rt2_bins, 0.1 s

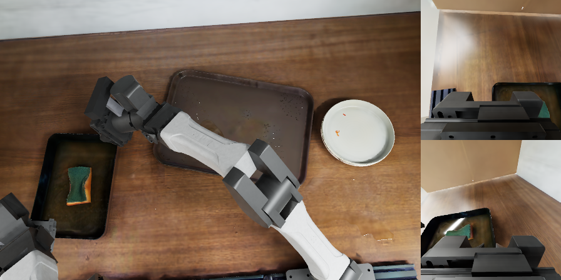R 387 256 83, 16 85 -50, 96 -25 -12, 28. L 146 393 69, 16 54 -83, 99 -12 11, 29. Camera 37 10 884, 36 -1 -93, -8 -100 -2

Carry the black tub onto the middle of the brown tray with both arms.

0 128 128 121 127 129 128 149 129 128 125 128 128 128 146
